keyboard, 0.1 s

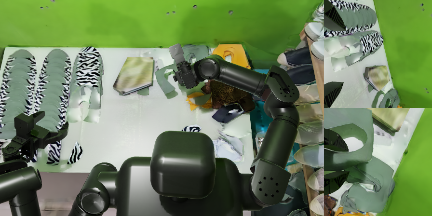R 91 1117 538, -3 90 44, 91 -15 38, 41. L -394 973 294, 31 57 76, 92 2 -39, 94. Camera 1207, 0 95 32, 100 0 0

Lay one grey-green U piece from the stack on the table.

R> a5 r1 s4 q4 x16
